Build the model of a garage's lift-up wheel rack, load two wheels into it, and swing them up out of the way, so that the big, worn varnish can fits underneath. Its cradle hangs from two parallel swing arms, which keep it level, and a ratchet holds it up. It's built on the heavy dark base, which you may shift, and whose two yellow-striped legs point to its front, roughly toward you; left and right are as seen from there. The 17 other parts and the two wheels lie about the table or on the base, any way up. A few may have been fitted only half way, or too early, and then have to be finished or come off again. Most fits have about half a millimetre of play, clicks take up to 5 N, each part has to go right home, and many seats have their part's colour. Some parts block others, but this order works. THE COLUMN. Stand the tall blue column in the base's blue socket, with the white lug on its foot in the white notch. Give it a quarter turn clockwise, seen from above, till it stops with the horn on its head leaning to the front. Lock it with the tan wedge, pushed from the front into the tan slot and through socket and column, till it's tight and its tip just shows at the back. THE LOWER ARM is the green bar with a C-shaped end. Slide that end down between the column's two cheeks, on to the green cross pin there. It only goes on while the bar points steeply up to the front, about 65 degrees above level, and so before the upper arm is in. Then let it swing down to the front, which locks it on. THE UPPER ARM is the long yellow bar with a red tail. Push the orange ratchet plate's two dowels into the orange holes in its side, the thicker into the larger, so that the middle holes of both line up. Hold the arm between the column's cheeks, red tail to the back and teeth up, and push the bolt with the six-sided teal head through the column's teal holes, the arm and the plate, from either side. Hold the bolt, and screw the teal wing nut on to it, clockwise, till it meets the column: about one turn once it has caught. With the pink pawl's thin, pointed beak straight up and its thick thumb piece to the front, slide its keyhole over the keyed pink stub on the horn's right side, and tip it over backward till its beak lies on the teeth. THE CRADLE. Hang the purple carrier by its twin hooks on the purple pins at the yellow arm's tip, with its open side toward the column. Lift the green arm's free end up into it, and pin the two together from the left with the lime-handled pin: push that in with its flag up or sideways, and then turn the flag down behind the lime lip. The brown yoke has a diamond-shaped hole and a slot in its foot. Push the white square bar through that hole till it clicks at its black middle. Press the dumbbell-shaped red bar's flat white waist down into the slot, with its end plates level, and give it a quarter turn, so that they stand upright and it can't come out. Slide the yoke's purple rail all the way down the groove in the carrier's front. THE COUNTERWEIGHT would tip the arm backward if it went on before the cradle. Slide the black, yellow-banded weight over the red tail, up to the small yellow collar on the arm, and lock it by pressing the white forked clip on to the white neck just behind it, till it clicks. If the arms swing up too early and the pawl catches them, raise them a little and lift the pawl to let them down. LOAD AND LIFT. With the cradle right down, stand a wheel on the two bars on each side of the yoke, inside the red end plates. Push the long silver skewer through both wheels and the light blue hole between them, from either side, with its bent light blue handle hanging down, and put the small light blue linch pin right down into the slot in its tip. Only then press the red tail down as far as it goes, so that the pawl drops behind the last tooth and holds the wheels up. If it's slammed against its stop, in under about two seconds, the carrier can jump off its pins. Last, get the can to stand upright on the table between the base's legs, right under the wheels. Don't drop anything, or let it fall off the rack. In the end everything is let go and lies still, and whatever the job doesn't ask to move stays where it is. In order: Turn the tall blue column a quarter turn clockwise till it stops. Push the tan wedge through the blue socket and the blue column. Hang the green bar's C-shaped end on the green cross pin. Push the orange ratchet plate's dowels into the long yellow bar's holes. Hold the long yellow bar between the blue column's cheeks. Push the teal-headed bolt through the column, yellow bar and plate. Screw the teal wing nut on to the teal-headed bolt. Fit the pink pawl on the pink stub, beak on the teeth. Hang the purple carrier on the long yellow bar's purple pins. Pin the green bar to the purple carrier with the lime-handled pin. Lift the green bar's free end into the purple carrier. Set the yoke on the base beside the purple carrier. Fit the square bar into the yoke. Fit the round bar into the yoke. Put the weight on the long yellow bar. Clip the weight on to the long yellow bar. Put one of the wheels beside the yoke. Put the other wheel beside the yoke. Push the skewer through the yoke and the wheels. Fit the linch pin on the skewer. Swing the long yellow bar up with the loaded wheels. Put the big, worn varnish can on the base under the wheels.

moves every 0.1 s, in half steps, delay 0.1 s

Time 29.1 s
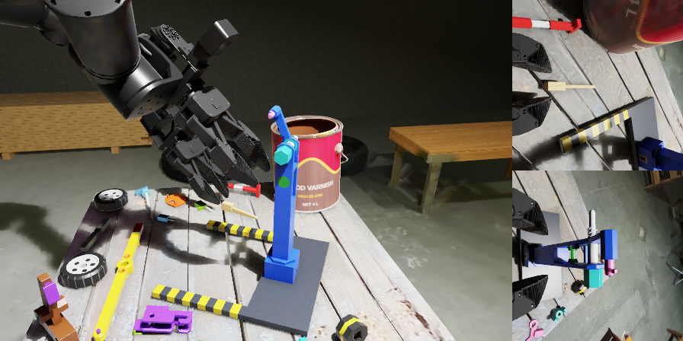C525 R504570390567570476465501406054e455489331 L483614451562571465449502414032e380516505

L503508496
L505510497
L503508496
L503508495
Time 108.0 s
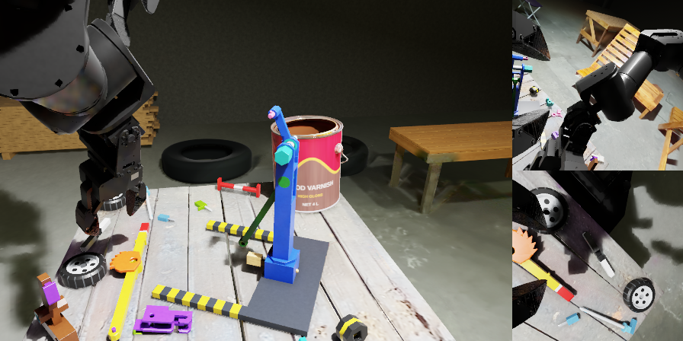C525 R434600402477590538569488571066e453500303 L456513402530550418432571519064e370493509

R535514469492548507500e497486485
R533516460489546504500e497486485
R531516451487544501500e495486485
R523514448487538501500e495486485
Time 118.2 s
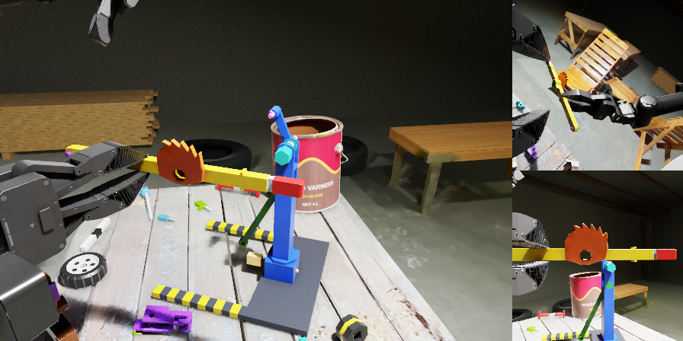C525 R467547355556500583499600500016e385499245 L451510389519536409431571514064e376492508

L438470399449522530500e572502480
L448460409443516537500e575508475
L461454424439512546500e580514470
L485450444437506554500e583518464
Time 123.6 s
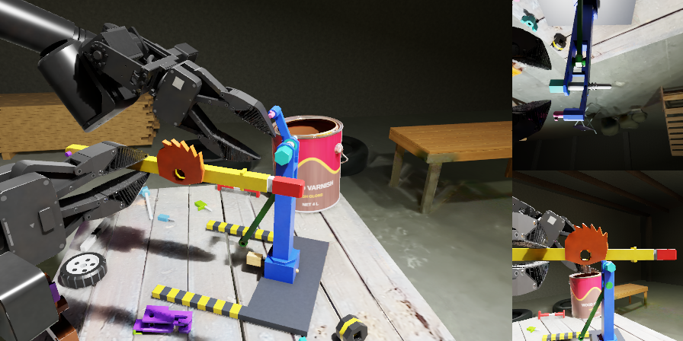C525 R467547355556500583499600500016e385499245 L506552380585550481547414483041e423533461

L509500498
L509502496
L509502496
L509500498e493516492
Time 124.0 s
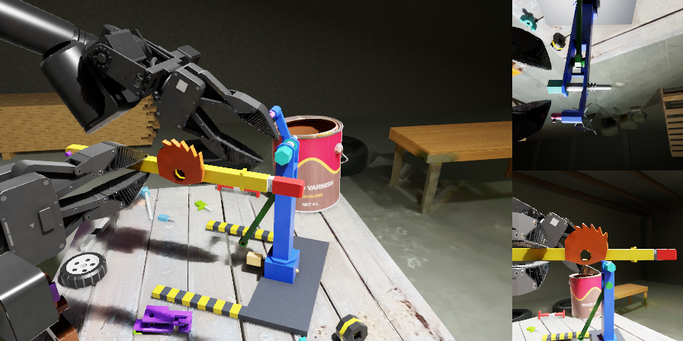C525 R467547355556500583499600500016e385499245 L507553379584550481548414483041e423534460

L509500498e493518492
L506502499
L506500499
L509500498
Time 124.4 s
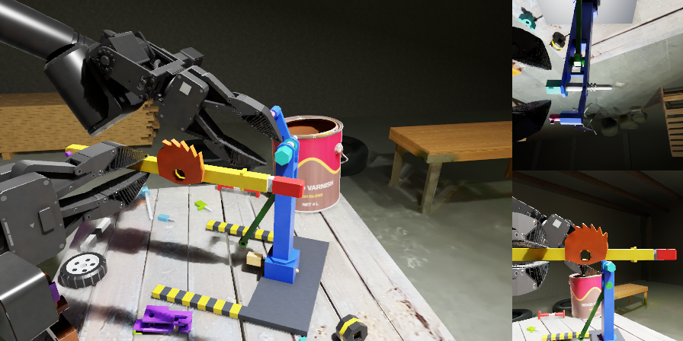C525 R467547355556500583499600500016e385499245 L508553379584550481548414483041e422537459

L509502498
L507500497
L508498500
L509500498
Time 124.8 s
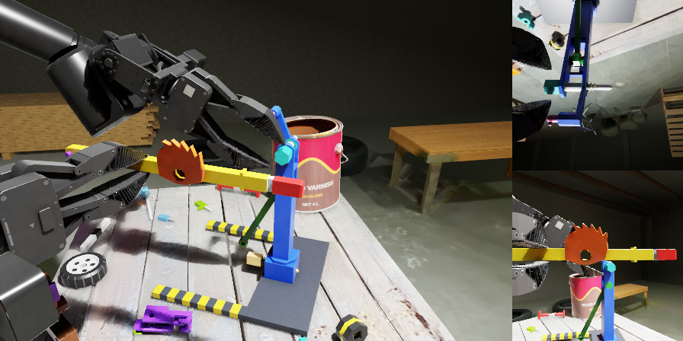C525 R467547355556500583499600500016e385499245 L509554379584550481548414483041e422537458

L511500498
L507500497
L508498500
L509500498
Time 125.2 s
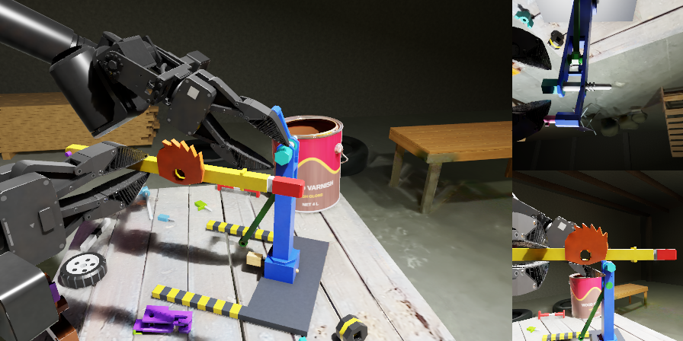C525 R467547355556500583499600500016e385499245 L511555378584550481548414483041e422537458

L509502498
L506500499
L504498501
L504496501
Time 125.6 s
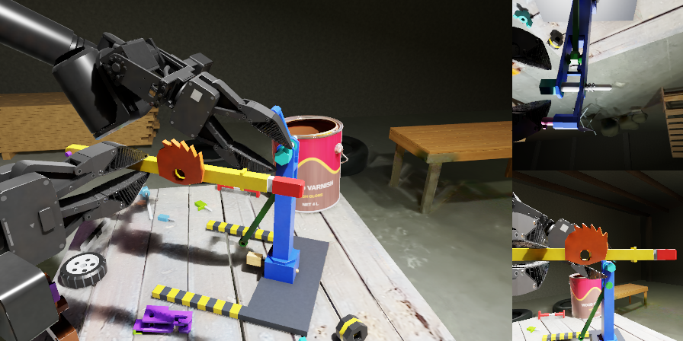C525 R467547355556500583499600500016e385499245 L512555378584550481548414483041e422538458

L502496500
hold
hold
L502498500
L502496498498498500500
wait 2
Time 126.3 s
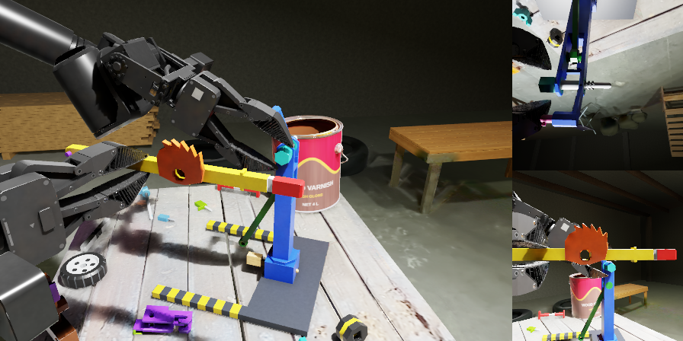C525 R467547355556500583499600500016e385499245 L512555378585550481547413484041e422538457

hold
hold
L502500502500500500460
L502500500500500500460
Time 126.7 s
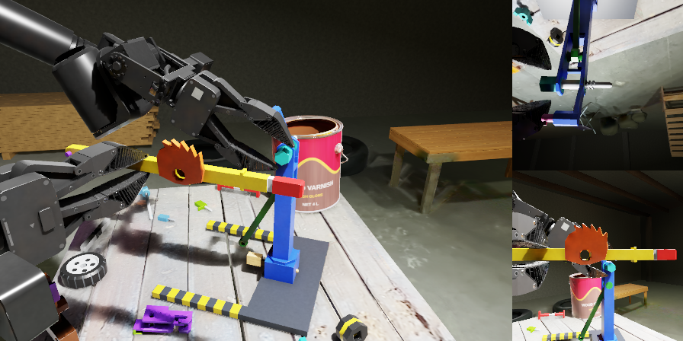C525 R467547355556500583499600500016e385499245 L512555378585550481547413484036e422538457

L500500500500500500469
L500500500500500500481
L500500500500500500481
L500500500500500500481
L498500498
L497500493
L496500491
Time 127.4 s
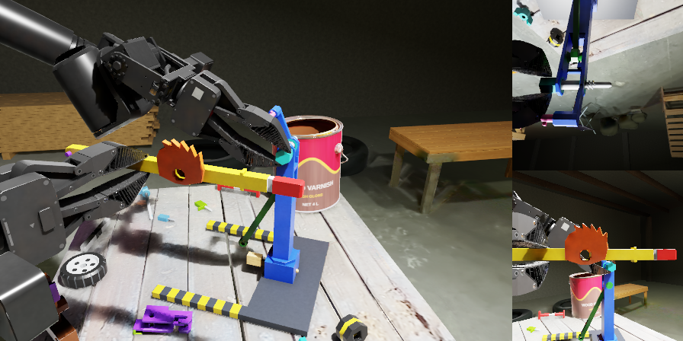C525 R467547355556500583499600500016e385499245 L512555378585550481548413484021e422538457

L496500489
L495500487
L495500485
L493500484
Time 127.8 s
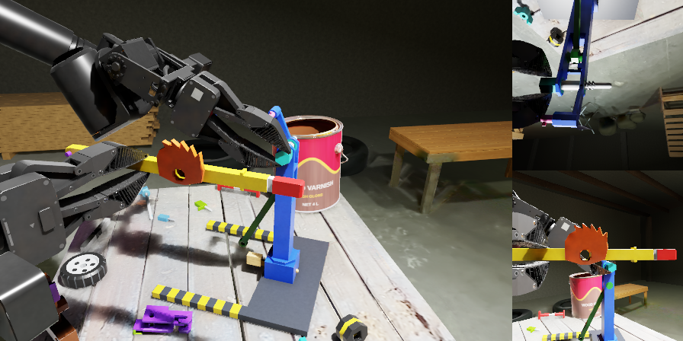C525 R467547355556500583499600500016e385499245 L512555377585550482548413485021e422538456

L492500482
L492500480
L490498478
L491498476
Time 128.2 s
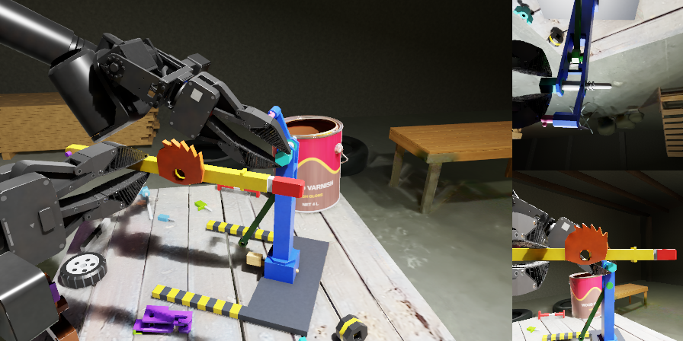C525 R467547355556500583499600500016e385499245 L512555377585550483548413486021e423538455

L489498473
L488500471
L500500500500500500490
L500500500500500500490
